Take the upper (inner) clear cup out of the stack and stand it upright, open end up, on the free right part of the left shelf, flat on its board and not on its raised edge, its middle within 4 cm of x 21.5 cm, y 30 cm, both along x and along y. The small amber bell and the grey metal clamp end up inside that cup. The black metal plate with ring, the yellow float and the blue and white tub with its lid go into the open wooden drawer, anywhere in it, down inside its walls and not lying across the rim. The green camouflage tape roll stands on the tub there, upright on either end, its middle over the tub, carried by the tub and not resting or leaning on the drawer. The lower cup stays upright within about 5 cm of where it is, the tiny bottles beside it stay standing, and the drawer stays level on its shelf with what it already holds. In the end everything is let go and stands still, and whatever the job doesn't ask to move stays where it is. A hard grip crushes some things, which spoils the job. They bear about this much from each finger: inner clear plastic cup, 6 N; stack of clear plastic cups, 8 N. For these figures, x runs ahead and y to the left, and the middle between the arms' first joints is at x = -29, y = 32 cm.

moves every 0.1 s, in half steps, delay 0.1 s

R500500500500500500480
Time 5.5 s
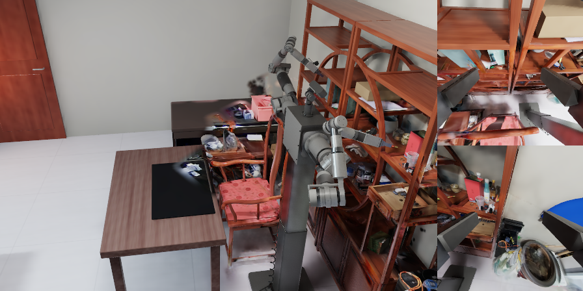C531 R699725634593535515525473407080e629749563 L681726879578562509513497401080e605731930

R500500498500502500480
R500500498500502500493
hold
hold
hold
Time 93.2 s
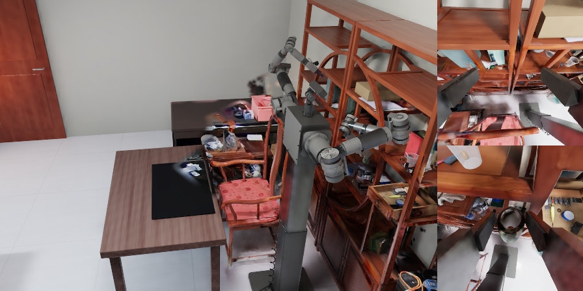C531 R734812733567572517526498404037e734732666 L681726879578562509513497401080e605731930

R515566324467530501490e512520461
R505524430488510500490e505508483
R500506488
hold
hold
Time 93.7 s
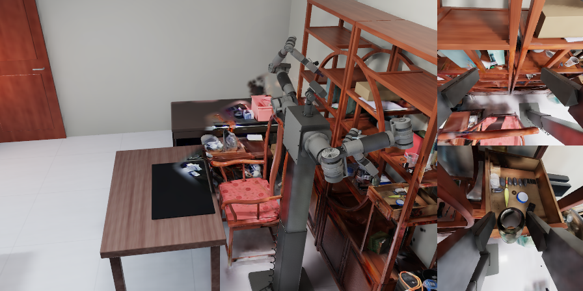C531 R738824703567573490508479402037e736736658 L681726879578562509513497401080e605731930

hold
R506502499e501502494
R525508498505502497490e505510481
R548518493511506492490e510522463
R566528482514506488490e511532445
R577532472516506486490e511540433
R581534462515508484490e508544424
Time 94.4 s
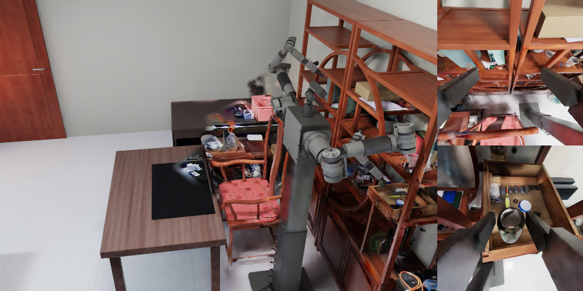C531 R749828702573568496505488401037e738741650 L681726879578562509513497401080e605731930

R580536454513506482490e504546426
R571536448511504483490e500544423
R559532446508502487490e495540428
R547530449506502489490e494534436
R533524457502502490490e493528454
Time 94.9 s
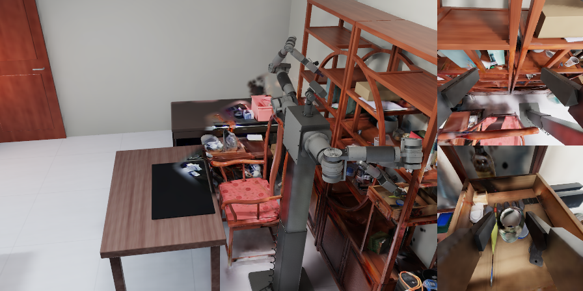C531 R768836692583556501502499400037e738751632 L681726879578562509513497401080e605731930

R517518472e496518473
R504508488e498506488
R501502496
hold
hold
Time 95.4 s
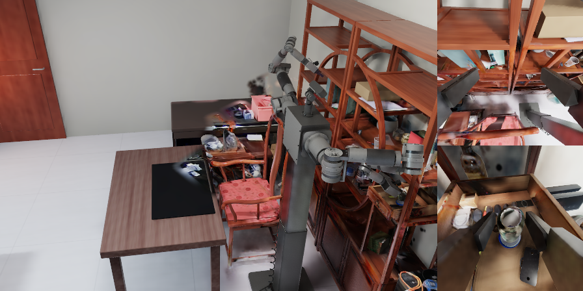C531 R772839687584554500501500400037e737755627 L681726879578562509513497401080e605731930

hold
R500508500502496498490e499506496
R500522500500494498490e499514492
R498528498498494500490e501516494
R496516499e501506496
R498504500
hold
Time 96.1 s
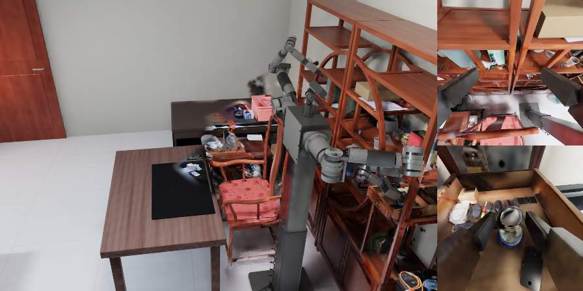C531 R772842687585553504505500400037e737757626 L681726879578562509513497401080e605731930

hold
hold
R500502500500500500520
R500502500500500500520
R500500500500500502507
hold
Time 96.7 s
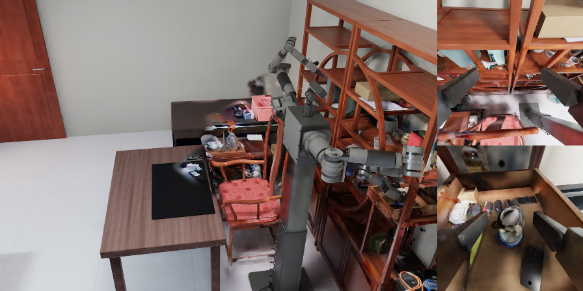C531 R771843687584553504505500400056e737757626 L681726879578562509513497401080e605731930

hold
hold
R498488498
R496476499
R498482500
R498482500
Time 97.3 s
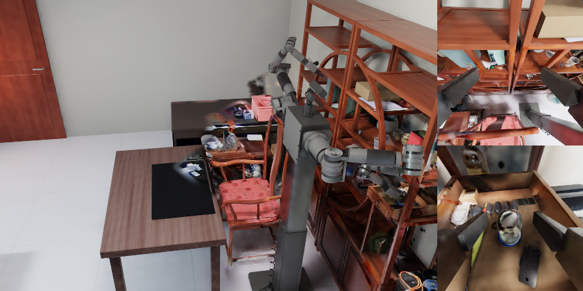C531 R771840687584554504505499400056e737754625 L681726879578562509513497401080e605731930

R496476499e496464510
R498478502e498462514
R500476502500500498482
R498476500500500498482
R498486500500500500493
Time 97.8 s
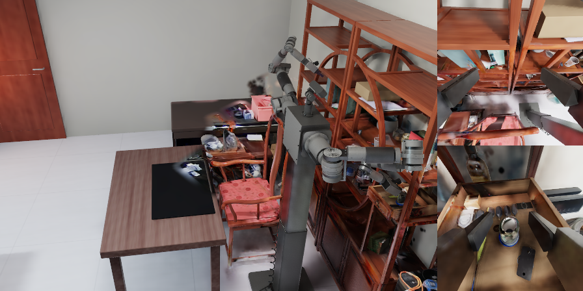C531 R770835686585553503504499400042e736749626 L681726879578562509513497401080e605731930

R500496502e497486504
Re499488506
hold
hold
hold
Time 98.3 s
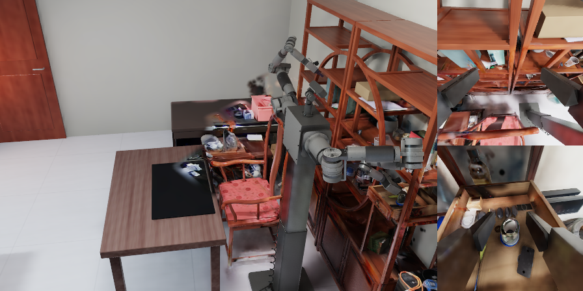C531 R770834687585553503504500400038e736746628 L681726879578562509513497401080e605731930

hold
R494498509500498502500e501496506
R480492537497494506500e505490531
R458484572494490511500e510482564
R434480599492486515500e510476591
R414476612487480516500e507472608
R402478606485478518500e499470609
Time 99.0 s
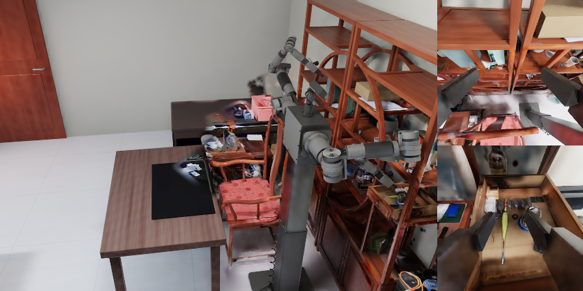C531 R759831701578562506512494401038e737742640 L681726879578562509513497401080e605731930

R403480592487478516500e492472600
R416484570490482513500e489478581
R445488542493488507500e492486551
R477494519498494502500e497494522
R495500505
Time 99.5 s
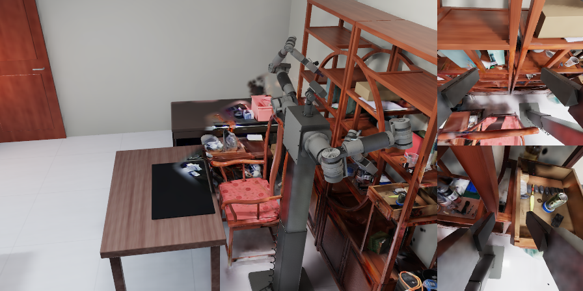C531 R739827719569572510527487405038e736737661 L681726879578562509513497401080e605731930

hold
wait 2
R497488532502494500500e498500510
R487456609513482496500e496504536
R471416684526472492500e491508567
R450392715530466492500e487510583
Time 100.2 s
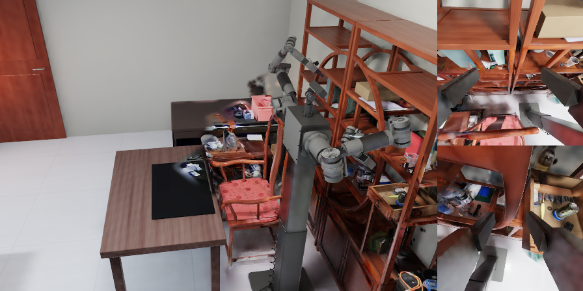C531 R737821734569569521536492407038e736737666 L681726879578562509513497401080e605731930

R444390692527468494500e484510576
R456422623519480497500e488506553
R478468549506492499500e494502525
R493496509
hold
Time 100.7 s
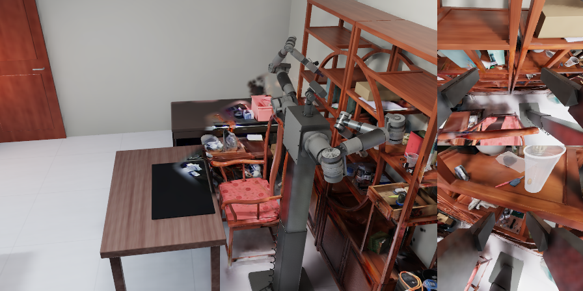C531 R728802767566561544553504415038e733740680 L681726879578562509513497401080e605731930

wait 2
R503500521502498498500e500512510
R513496573505494497500e501540535
R523496625505490493500e497570560
R531500651506490491500e488592577
R537508641504492490500e480594576
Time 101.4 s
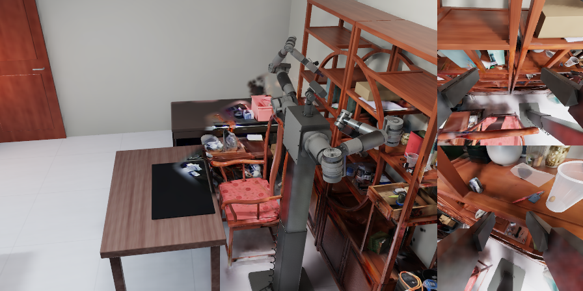C531 R733800786567556549557503418038e733748687 L681726879578562509513497401080e605731930

R531516610499496492500e478582563
R520516564497500495500e481554544
R504510525e491522517
R499504506
hold
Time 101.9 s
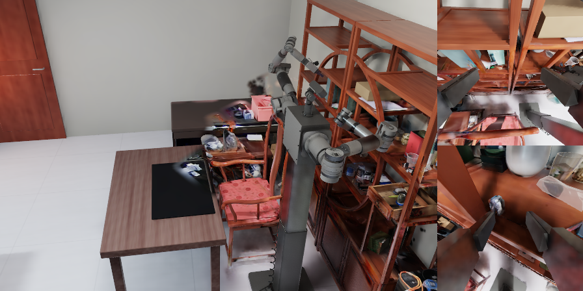C531 R739802806569552551560499420038e729763699 L681726879578562509513497401080e605731930

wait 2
R508508503
R517514509
R521518509
R519516507
R519510509
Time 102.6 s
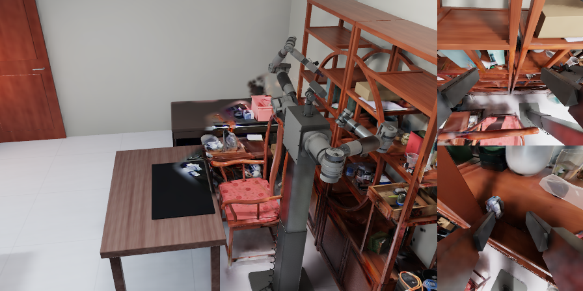C531 R742804808568552552560500420038e729765699 L681726879578562509513497401080e605731930

R520504513
R518502513
R516500513e497516504
R515500510e497516504
R511504510
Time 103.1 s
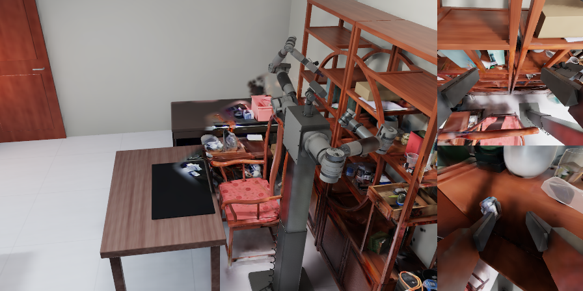C531 R747805811569552551560499420038e729767699 L681726879578562509513497401080e605731930

R513500510
R507500505
R495494495
R485486490
R481482489
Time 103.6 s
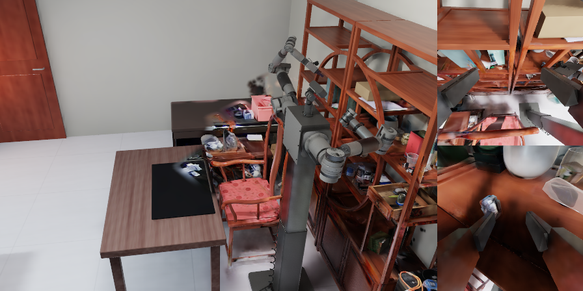C531 R748805812568552551560499420038e728767700 L681726879578562509513497401080e605731930

R484480487
R485484490
R493490495
hold
Re500510500
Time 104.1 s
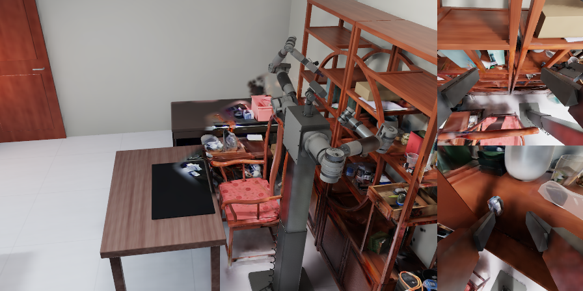C531 R745802809568552551560499420038e729765699 L681726879578562509513497401080e605731930

Re500510500
hold
hold
hold
R502500502500498498500e503500496
R507500509503488496500e511492481
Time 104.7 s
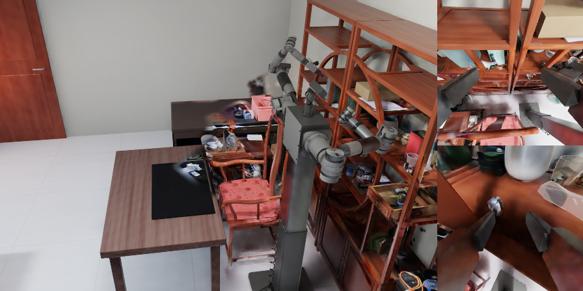C531 R745801809568552551560500420038e729765698 L681726879578562509513497401080e605731930

R510498516503478494500e520480463
R516498517503472492500e524470449
R514496512505468493500e526462437
R512494504505466495500e527460431
R509492495505468495500e523460431
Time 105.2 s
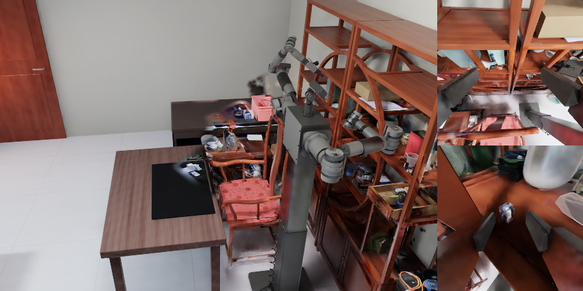C531 R746801815555547569578500438038e734760688 L681726879578562509513497401080e605731930

R508490487505474495500e518462436
R504492485505480497500e512470451
R504494490502488498500e507482469
R505498493e502492486
hold
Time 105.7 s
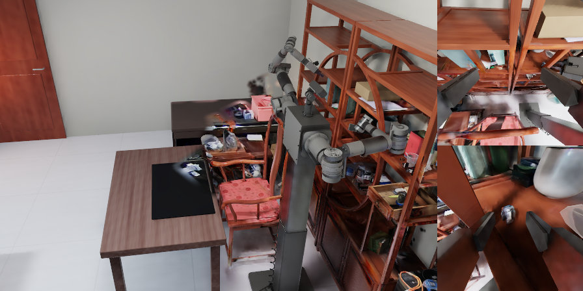C531 R746799813542543580589500454038e737753676 L681726879578562509513497401080e605731930

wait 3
R507508517e498510512
R521526548e492526537
R522534552e492528541
R508520526e495516521
R497506506
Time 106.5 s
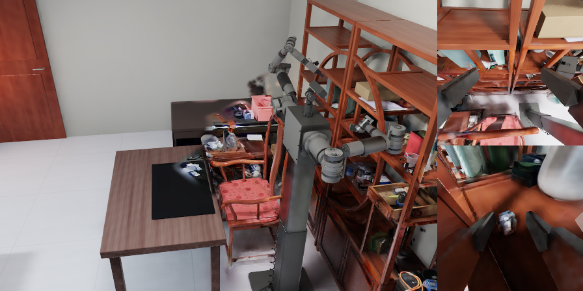C531 R750803820542542580589500454038e736756681 L681726879578562509513497401080e605731930

hold
hold
hold
R500500500500500500493
R500500500500500500493
R500500500500500500485
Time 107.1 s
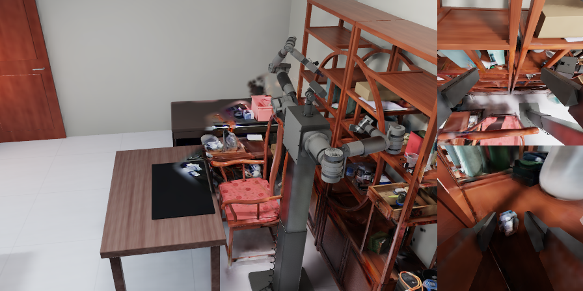C531 R750803820541543580589500454033e736756682 L681726879578562509513497401080e605731930

R500500502500500500485
R500500500500500500486
R500500500502500500486
R500500500502500500493
R500502500500500502493
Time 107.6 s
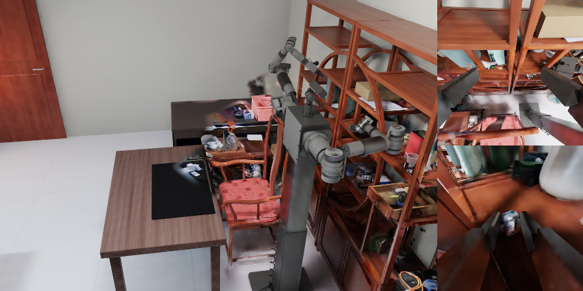C531 R750803820542542581589500454023e736757682 L681726879578562509513497401080e605731930

R502488500500500500493
R502476500
R500482500
R497484493
R492482485
